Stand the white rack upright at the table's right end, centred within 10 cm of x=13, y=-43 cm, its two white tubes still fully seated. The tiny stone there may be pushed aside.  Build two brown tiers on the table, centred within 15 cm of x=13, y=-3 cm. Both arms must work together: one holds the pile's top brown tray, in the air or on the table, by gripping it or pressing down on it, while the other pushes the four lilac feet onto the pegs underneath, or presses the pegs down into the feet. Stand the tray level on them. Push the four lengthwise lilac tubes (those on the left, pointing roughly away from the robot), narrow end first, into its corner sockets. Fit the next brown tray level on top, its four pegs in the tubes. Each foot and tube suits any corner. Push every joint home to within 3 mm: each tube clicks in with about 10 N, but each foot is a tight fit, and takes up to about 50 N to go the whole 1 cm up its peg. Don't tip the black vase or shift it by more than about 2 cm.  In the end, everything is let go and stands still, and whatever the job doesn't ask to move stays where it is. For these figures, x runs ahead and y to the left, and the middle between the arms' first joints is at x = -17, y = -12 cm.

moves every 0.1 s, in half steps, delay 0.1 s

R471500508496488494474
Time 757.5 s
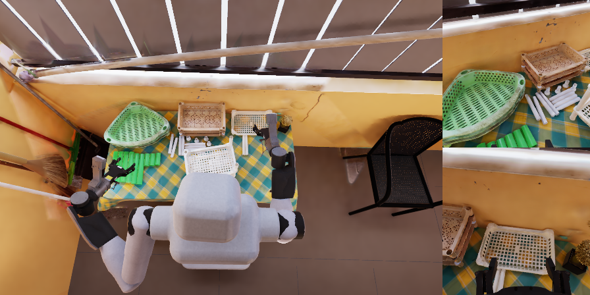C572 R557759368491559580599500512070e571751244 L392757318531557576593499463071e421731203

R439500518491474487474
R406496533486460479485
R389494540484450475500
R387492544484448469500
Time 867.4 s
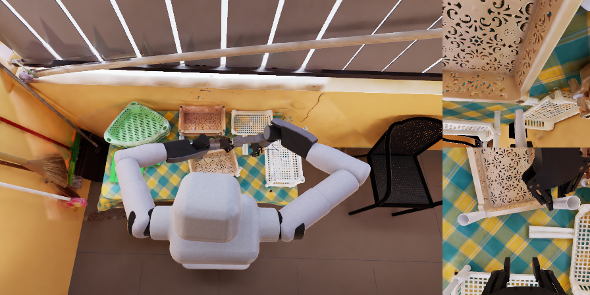C572 R543778338479598500498500600031e612681289 L522791354565571529459501591016e411713306

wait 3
L498510502
L496522504
L496524500
L498518496
L500514498
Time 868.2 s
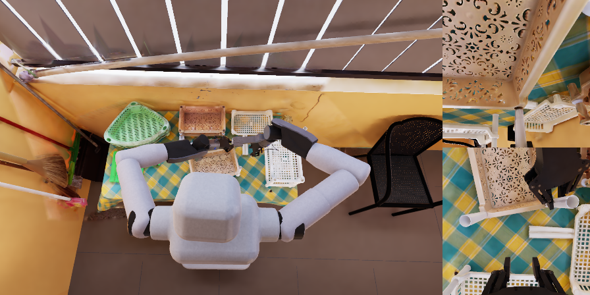C572 R543778338479598500498500600031e612681289 L521795355565571529459500591016e412714306

L500516498
L498516496
L496518496
L494520494
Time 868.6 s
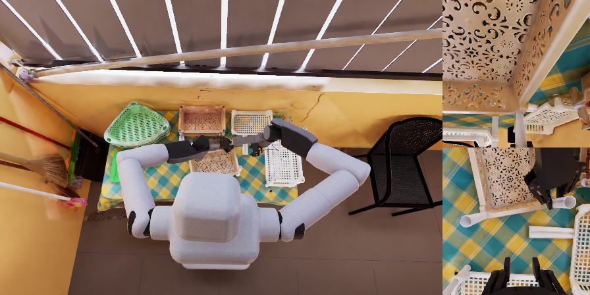C572 R543778338479598500498500600031e612681289 L522797355565570529459500591016e413714306

L491522493
L494514494
L494512494
L494512494
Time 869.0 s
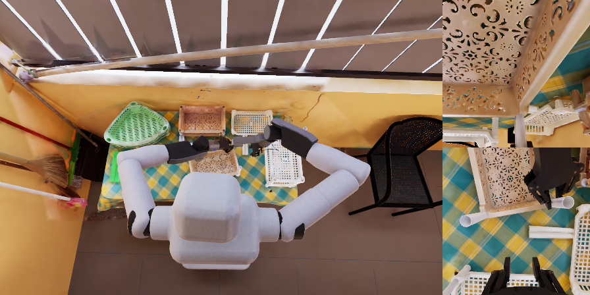C572 R543778338479598500498500600031e612681289 L521798355565570529459500591016e413715306

L494512494
L492512495
L492512495
L494512494
L494512494
L496508494498500502514
L498504496498500502511
L498500496498500502508
L502496500
L483472491
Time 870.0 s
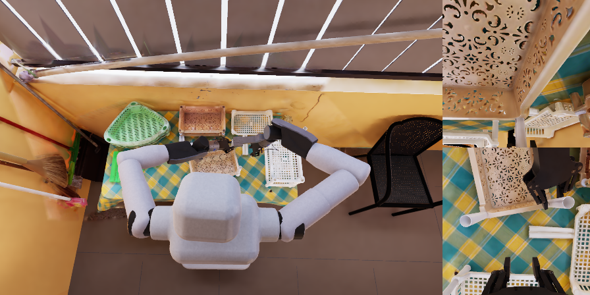C572 R543778338479598500498500600031e612681289 L521799354564571529459500591026e411714305

L463452481
L441448486487474489500
L431454489472448480500
L429472487462432475500
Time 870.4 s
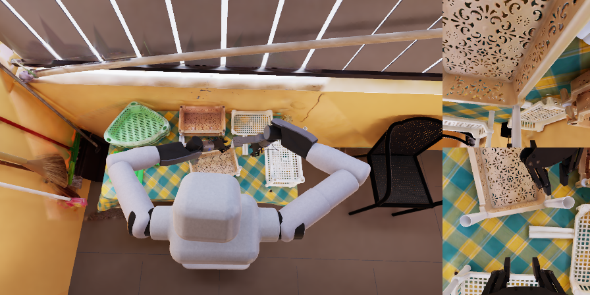C572 R543778338479598500498500600031e612681289 L512790353564569533447509584026e403712300

L435480493458426471500
L437484492458424469500
L435482495458424471500
L437490494460424467500e469522428
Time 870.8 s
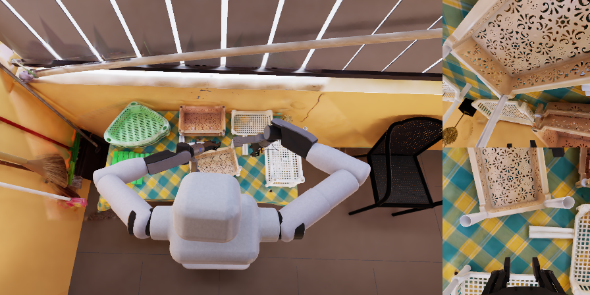C572 R543778338479598500498500600031e612681289 L498786353556569546417543536026e392715287

L440496496465424462500e475524426
L437512490467426458500
L435516493473426456500
L433520493473424454500
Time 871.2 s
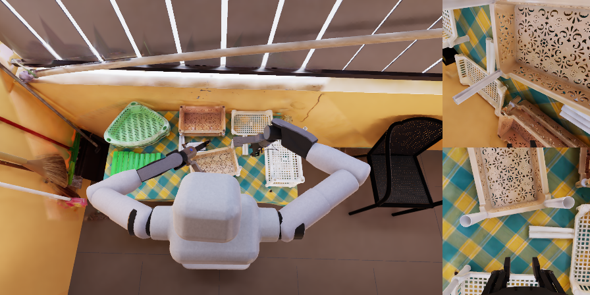C572 R543778338479598500498500600031e612681289 L484786354546567558431568476026e387719273

L437522490473424454500
L435520493473426454500
L439518492473426454500e511534431
L438516496475424454500e523542428
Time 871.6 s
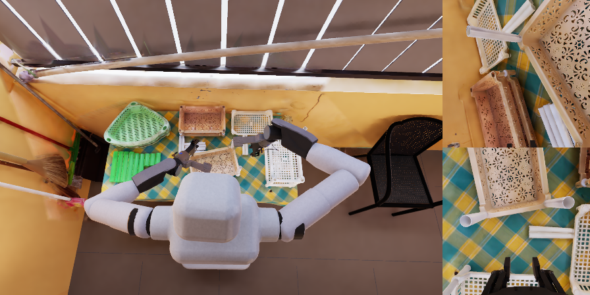C572 R543778338479598500498500600031e612681289 L470790353533566568483575436026e387723261

L441516494474424452500
L441526494478424451500
L446530498484424447500
L443546494486424445500
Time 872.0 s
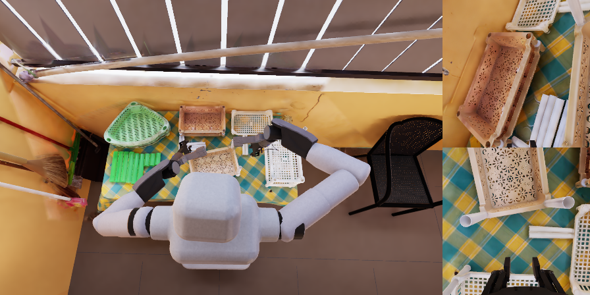C572 R543778338479598500498500600031e612681289 L458794353518568571547557433026e395733247

L440552496490422447500
L443554494492422444500e627556419
L445554494494422444500e636546436
L448550496494428448500
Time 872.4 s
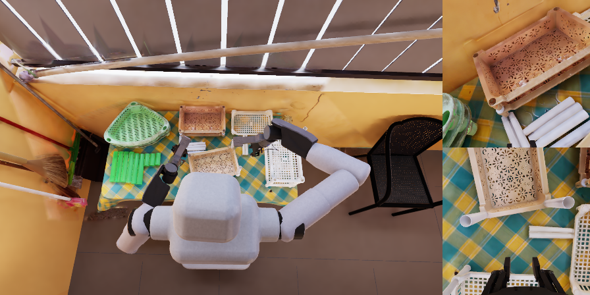C572 R543778338479598500498500600031e612681289 L447803353505568573592524471026e415744231

L454544495493436454500
L470524498496464476500
L490508501500488494500
L496498502
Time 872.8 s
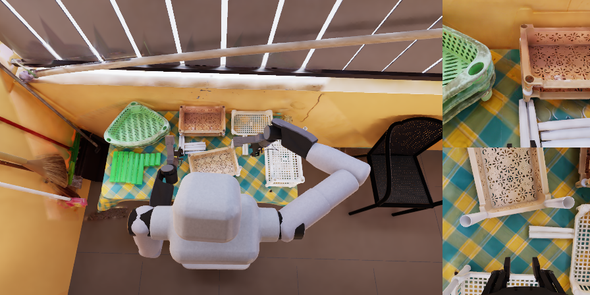C572 R543778338479598500498500600031e612681289 L440810352497570571600499504026e432748227

L498498502
L496498502
L496498502
L496498502
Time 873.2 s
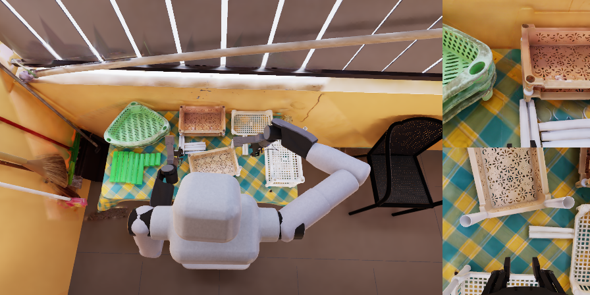C572 R543778338479598500498500600031e612681289 L440810353497570571600499505026e433748227

hold
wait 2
L502512522
L501524542500502500500
L505526546
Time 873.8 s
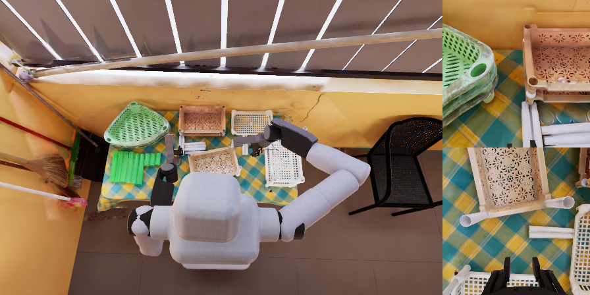C572 R543778338479598500498500600031e612681289 L439813357497570571600499505026e433749230

L505526538
L504526522
L505524508
L498514496
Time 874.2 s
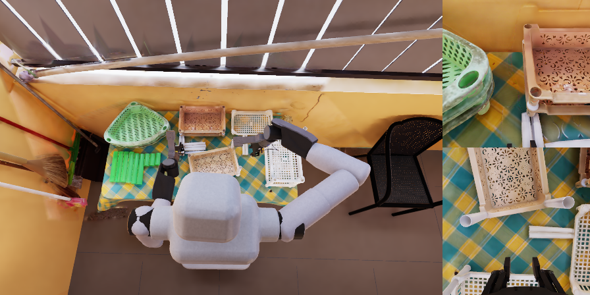C572 R543778338479598500498500600031e612681289 L439817362497570572600499505026e432751237

L491508489e480496495
L481508489e476494496
L475508490
L475508490
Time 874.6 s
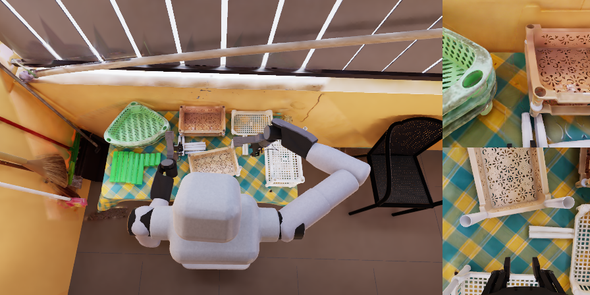C572 R543778338479598500498500600031e612681289 L437817362498569572600499504026e430750237

L475510490
L495496484
L513482479
L515484485
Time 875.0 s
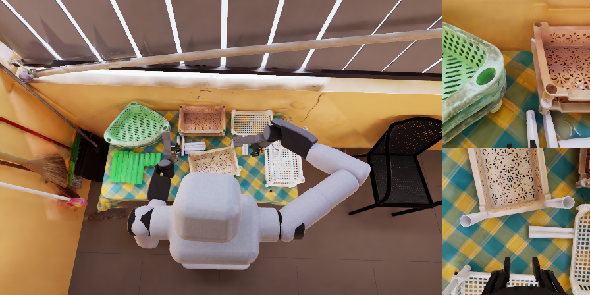C572 R543778338479598500498500600031e612681289 L435816360497570571600500505026e429750235

L510492495
L506500498
L506500498
L506500498
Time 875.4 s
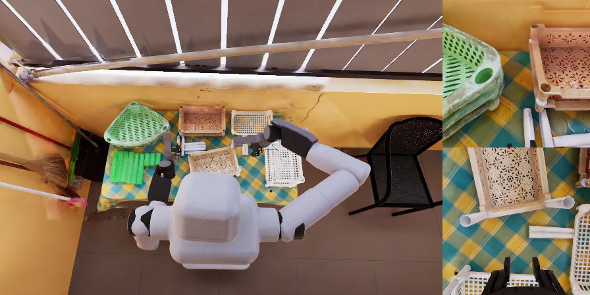C572 R543778338479598500498500600031e612681289 L436815359497570571600499505026e429749234

L502500498
L502500500
hold
L513512507
L523524514
L517530515
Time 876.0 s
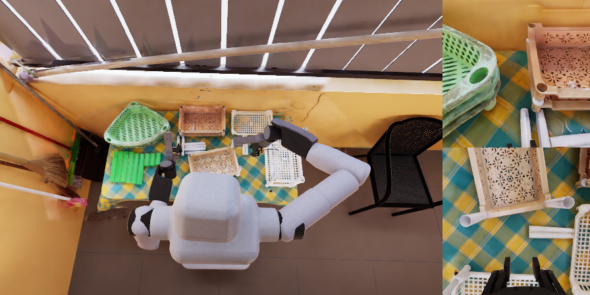C572 R543778338479598500498500600031e612681289 L438817360497570571600499504026e430750235

L505530512
L498518506
L500508502
hold
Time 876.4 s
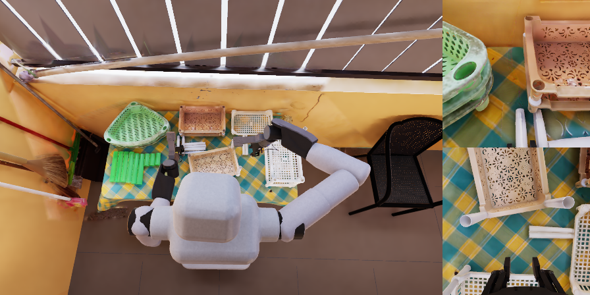C572 R543778338479598500498500600031e612681289 L439821362497570571600499504026e431751238

hold
hold
L498502502500502500474
L498500500500502500474
L496500500500500502485
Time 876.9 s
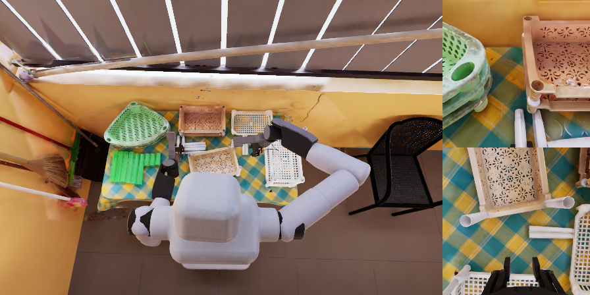C572 R543778338479598500498500600031e612681289 L439821362498570571600499504016e431751238

L498500500500500500485
L500500500500500500485
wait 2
L502496470
L502492442500502502490
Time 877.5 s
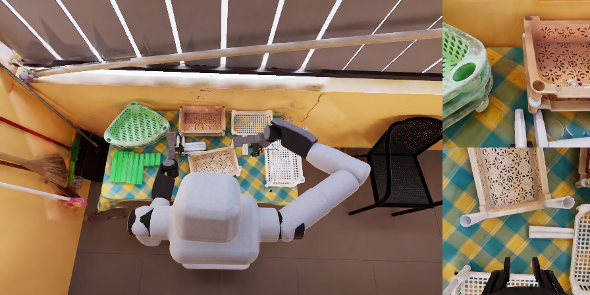C572 R543778338479598500498500600031e612681289 L439820361498570571600500504016e429750237

L502448444500530524490
L499402462501556544490
L502380478504566550490
L506386475504568552490
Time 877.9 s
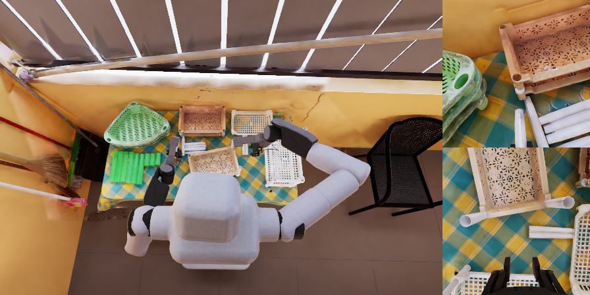C572 R543778338479598500498500600031e612681289 L439805351503570571593525472016e413741230

L514416473506568552490
L520448467508568552490e393416522
L525472458508570550490e410414527
L527478458509570547490
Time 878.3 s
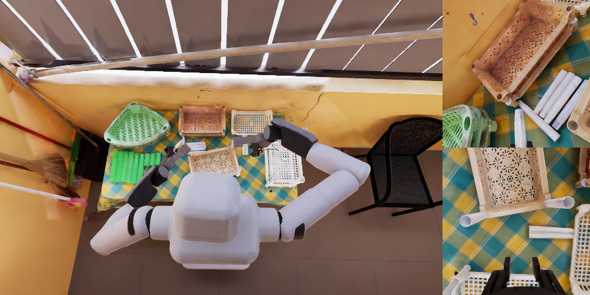C572 R543778338479598500498500600031e612681289 L441793347510569572560553440016e392728233

L523480458510568549490
L523480458510568549490
L527480458511570547490
L527482456513568547490
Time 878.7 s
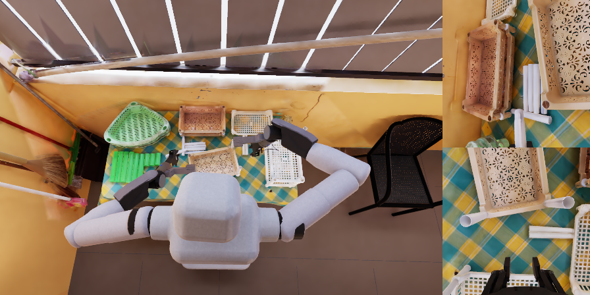C572 R543778338479598500498500600031e612681289 L446788339521569569502570429016e379710241

L527488454517568545490
L531492452521568543490
L528498448521568543490
L530498448519568541490
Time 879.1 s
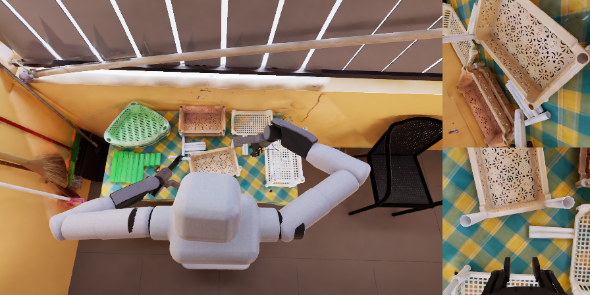C572 R543778338479598500498500600031e612681289 L453786328534568565440569459016e373697247

L528496450521566541490
L528494450521568541490
L528498450523568538490
L529498454527566538490
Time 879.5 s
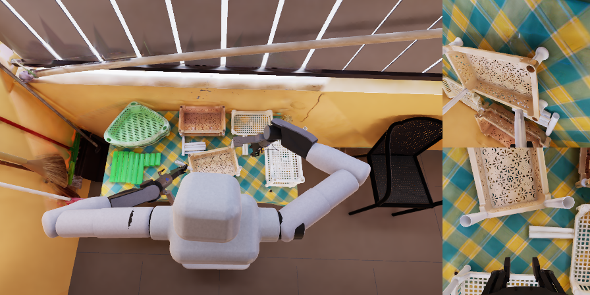C572 R543778338479598500498500600031e612681289 L459785318544570557413548509016e372691249

L530504450529566536490
L533504452530568532490
L528508450530568532490
L528506450532566532490
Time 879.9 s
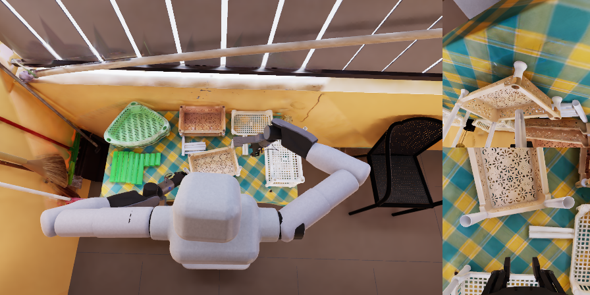C572 R543778338479598500498500600031e612681289 L464787309551570550419520555016e372690250

L522518468522544521490
L513530485511522509490
L502522498504508504490
L500508500
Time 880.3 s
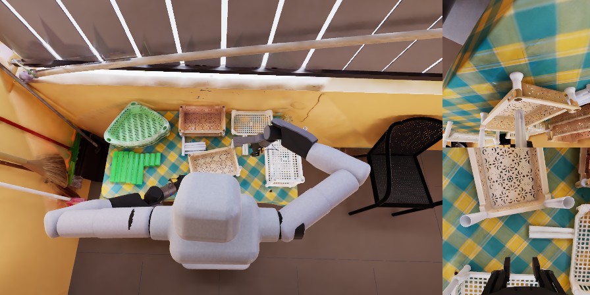C572 R543778338479598500498500600031e612681289 L467791304555571545437500577016e372693249

hold
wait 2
L502510502
L504520504
L502520502
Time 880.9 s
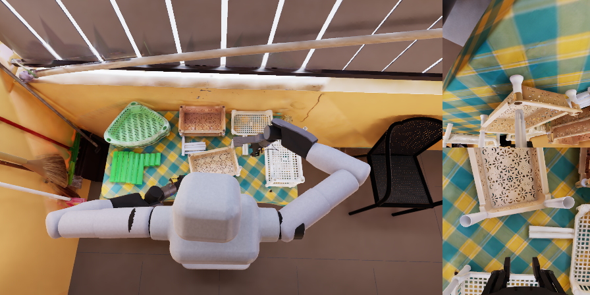C572 R543778338479598500498500600031e612681289 L467793304555571544437501577016e373695248

L502514500
L500512500
L500514500
L500514500
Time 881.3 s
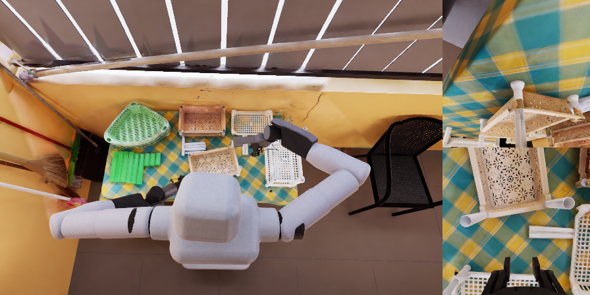C572 R543778338479598500498500600031e612681289 L467796304555571544437501577016e374698247

L498514498
L496516496
L494518494e501502510
L494512494e499498512
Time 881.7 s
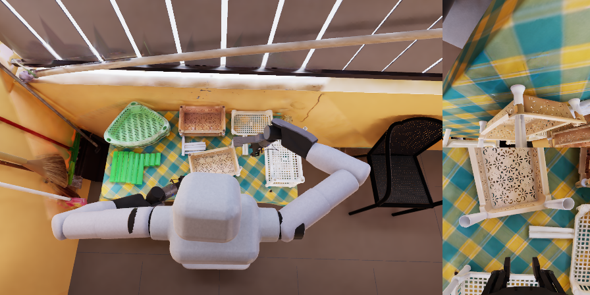C572 R543778338479598500498500600031e612681289 L468798304556570545437501577016e374700247

L494508494
L494508494
L494508494
L494508494
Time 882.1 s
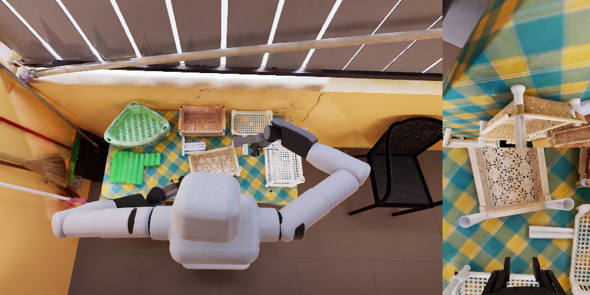C572 R543778338479598500498500600031e612681289 L468798304556570545437500578016e374700248

L494508494
L494508494
L494508494
L496504496498498502514
L496500498498498502511
L500496498500500502508
L504492500
L489474487
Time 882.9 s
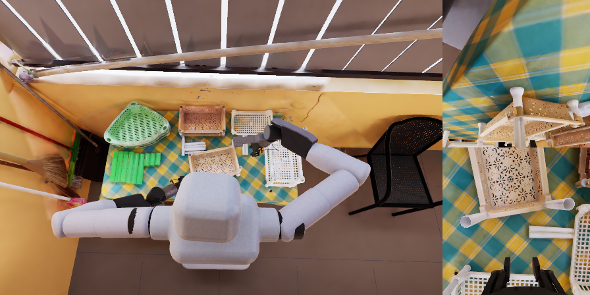C572 R543778338479598500498500600031e612681289 L467798304555571545436500577026e373697249

L470454474
L465452484487478489500
L468458502476456476500
L478468526472442468500
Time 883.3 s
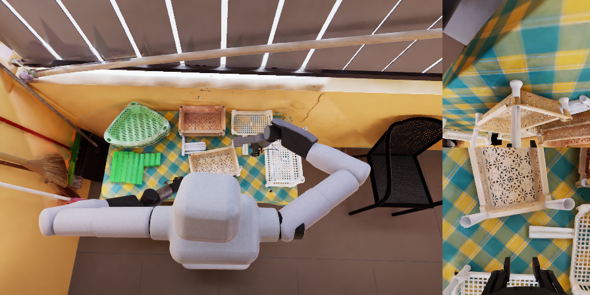C572 R543778338479598500498500600031e612681289 L461789303553569549424513564026e372687250

L485480539467434466500
L491480547469432464500
L493478549469430462500
L493484547471430458500
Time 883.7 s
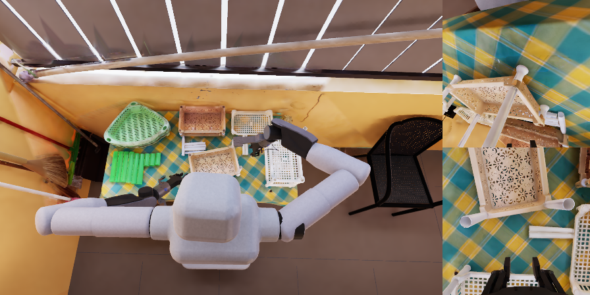C572 R543778338479598500498500600031e612681289 L457787310545570555411542519026e371685251

L495490548475432458500
L491502549477432456500
L490510551481430453500
L487516549483430453500
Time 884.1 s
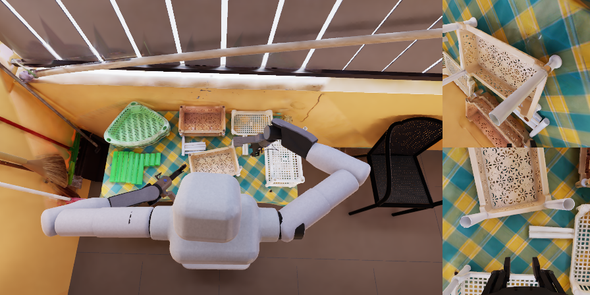C572 R543778338479598500498500600031e612681289 L454786322535568564440569459026e373693249

L487518545482430451500
L487516547481430453500
L487516547481430453500
L489514549482428451500e541586455
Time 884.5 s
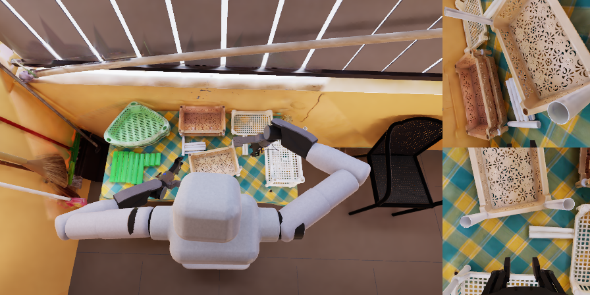C572 R543778338479598500498500600031e612681289 L451790331524567570497572431026e378707244

L487518547480428451500e554594446
L487524543484428449500
L485530543490428449500
L487544537492428446500
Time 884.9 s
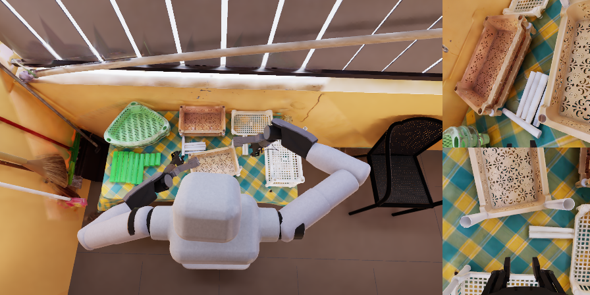C572 R543778338479598500498500600031e612681289 L449794340514569571551557435026e388724236

L486548535494428446500
L486552535494428444500
L486552535496428444500
L488546533496434450500e639556488
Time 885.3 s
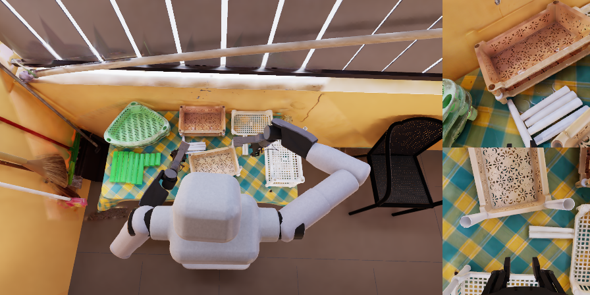C572 R543778338479598500498500600031e612681289 L446804347504569573593524472026e411741228

L490542531497440454500e631542503
L493524519498464474500
L496508506498490494500
L498498502
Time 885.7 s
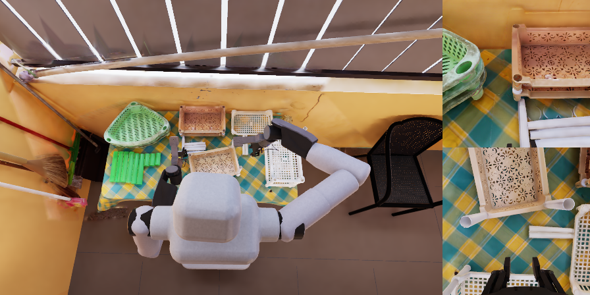C572 R543778338479598500498500600031e612681289 L445811352497570571600500505026e431748227

hold
hold
hold
L500510522
L499522542
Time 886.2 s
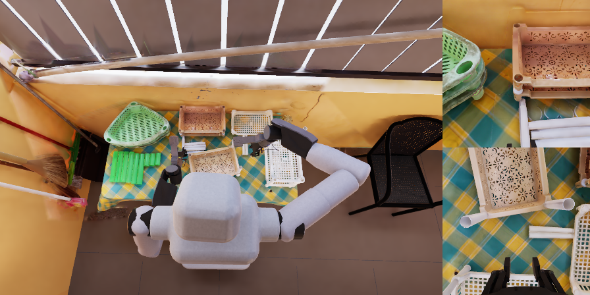C572 R543778338479598500498500600031e612681289 L445811353497570571600500505026e432749230

L499528546
L501528540
L502526522
L502522506
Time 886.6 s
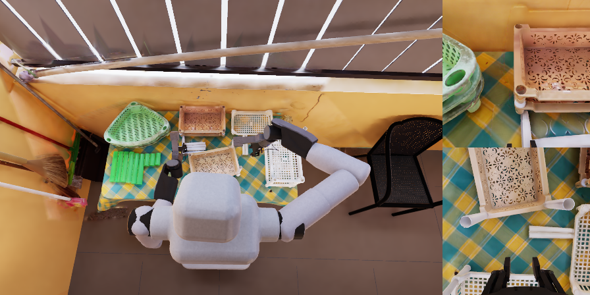C572 R543778338479598500498500600031e612681289 L444816361497570571600500505026e432751236

L496516496
L489508493
L479508489e478496496
L473508490e476494496
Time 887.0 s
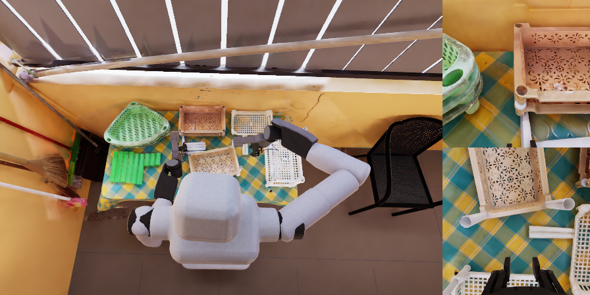C572 R543778338479598500498500600031e612681289 L443817361497570572600499505026e432751237

L471508492
L475508492
L491496485
L510482477
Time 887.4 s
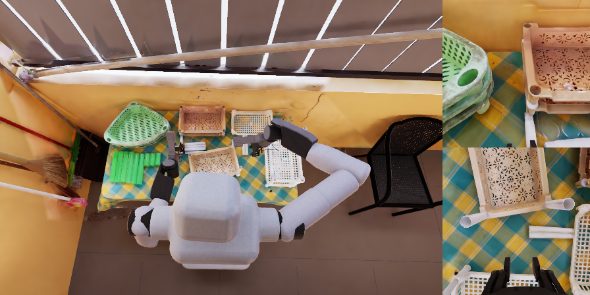C572 R543778338479598500498500600031e612681289 L439817361497570572600500505026e428750237

L513484485
L510492495
hold
hold
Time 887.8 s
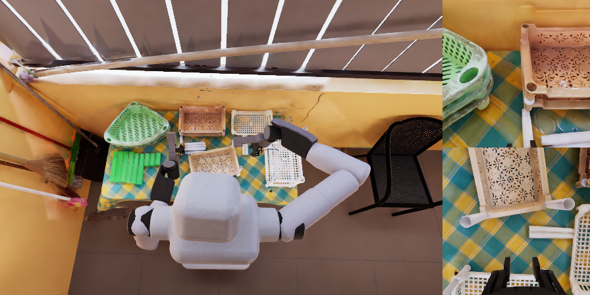C572 R543778338479598500498500600031e612681289 L441815359497570571600500505026e429750235

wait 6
L508514505
L519526513500498500500
L515532513
L505528514
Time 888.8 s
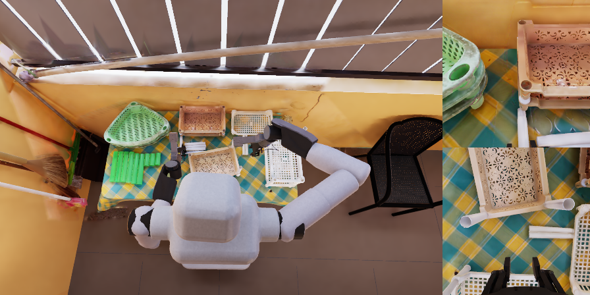C572 R543778338479598500498500600031e612681289 L443818360496570571600500505026e430750236

L497518508
L498506504
hold
hold
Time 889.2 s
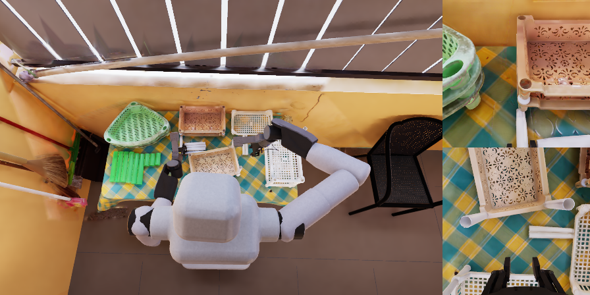C572 R543778338479598500498500600031e612681289 L443820361496570571600500506026e431751238

L500502500500500500474
L500502500500500500474
L500502500500500500484
L500502500500500500484
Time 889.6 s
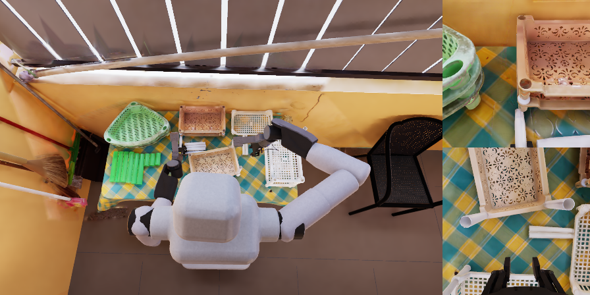C572 R543778338479598500498500600031e612681289 L443821361496570571600500506016e431751238

L500502500500500500484
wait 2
L486498473
L470494448
L472448450500528522490
L487402465501554542490
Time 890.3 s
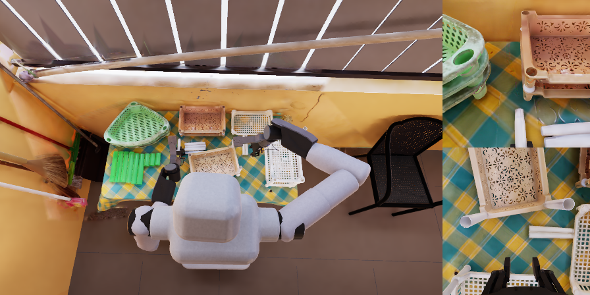C572 R543778338479598500498500600031e612681289 L440819355497571570600503501016e426748233

L499376482504564550490
L505382480504566552490
L513412487508566552490
L521444488508568552490e399428541
